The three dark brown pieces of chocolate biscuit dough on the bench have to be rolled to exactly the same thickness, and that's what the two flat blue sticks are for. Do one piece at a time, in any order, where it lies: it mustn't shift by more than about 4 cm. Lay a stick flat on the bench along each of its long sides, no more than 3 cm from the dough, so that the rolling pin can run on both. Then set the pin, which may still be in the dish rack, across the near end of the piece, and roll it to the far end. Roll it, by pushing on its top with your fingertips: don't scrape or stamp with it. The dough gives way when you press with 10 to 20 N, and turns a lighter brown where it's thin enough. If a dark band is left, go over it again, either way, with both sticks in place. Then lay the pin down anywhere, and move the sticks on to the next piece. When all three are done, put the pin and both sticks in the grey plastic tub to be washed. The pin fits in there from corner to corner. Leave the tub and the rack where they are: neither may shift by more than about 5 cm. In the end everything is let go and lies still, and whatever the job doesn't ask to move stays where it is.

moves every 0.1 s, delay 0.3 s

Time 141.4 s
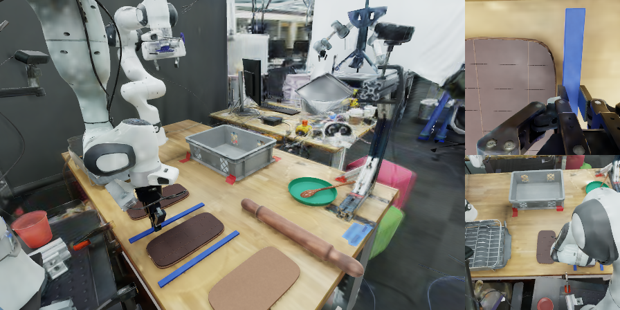C525 R430629391497600498432500574018e407462367

R507501515503503496490
R509501513503503496490
R510501512502503497490
R510500511502503497490
R510500512502503497490
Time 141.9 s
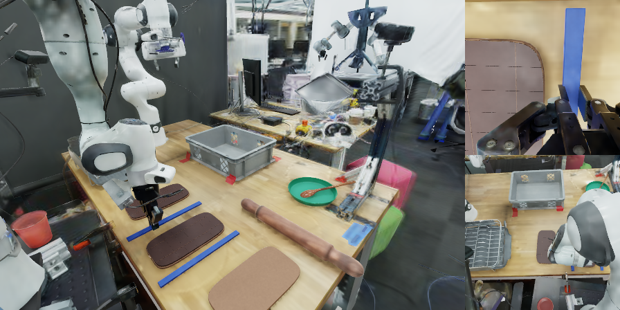C525 R428630393497600498432500574018e406462368

R509500510502502497490
R505500506
R502501502
hold
hold
